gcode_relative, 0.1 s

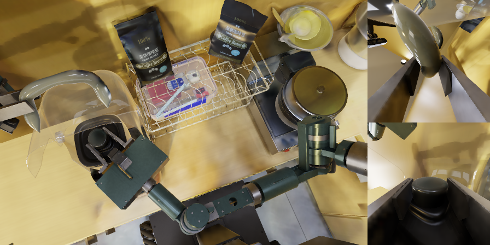R 435 215 441, 87 48 -4, 49 -87 0, 45. L 489 277 627, -17 -96 21, 86 -25 -45, 26. Camera 232 78 1070, 27 -10 -96, -34 -94 0

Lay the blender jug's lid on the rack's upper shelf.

T1 G91 G1 X-12.2 Y-0.3 Z7.1 A-0.1 B0.2 C1.1 S0.0
T2 G91 G1 X0.0 Y0.0 Z0.0 A0.0 B0.0 C0.0 S23.3
